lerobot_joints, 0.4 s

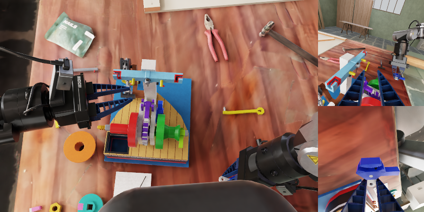R joints -9 -85 21 -136 88 -66 -113, 189 -183 78, -11 44 -89, -91 33 27, 17. L joints -40 77 -47 -110 -7 -39 1, 362 49 273, 16 -98 -9, -96 -18 23, 26. Camera 134 -7 775, 37 -3 -93, -7 -100 0
{"right_j1.pos": -8.5, "right_j2.pos": -84.6, "right_j3.pos": 20.6, "right_j4.pos": -135.8, "right_j5.pos": 87.7, "right_j6.pos": -65.6, "right_j7.pos": -112.5, "right_grip.pos": 17, "left_j1.pos": -40.3, "left_j2.pos": 76.8, "left_j3.pos": -46.6, "left_j4.pos": -109.8, "left_j5.pos": -6.8, "left_j6.pos": -39.4, "left_j7.pos": 1.2, "left_grip.pos": 26}

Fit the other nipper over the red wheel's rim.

{"right_j1.pos": -14.5, "right_j2.pos": -79.1, "right_j3.pos": 18.1, "right_j4.pos": -128.9, "right_j5.pos": 70.4, "right_j6.pos": -64.4, "right_j7.pos": -88.3, "right_grip.pos": 2, "left_j1.pos": -51.1, "left_j2.pos": 73.8, "left_j3.pos": -53.6, "left_j4.pos": -97.6, "left_j5.pos": -9.3, "left_j6.pos": -60.0, "left_j7.pos": -17.3, "left_grip.pos": 27}
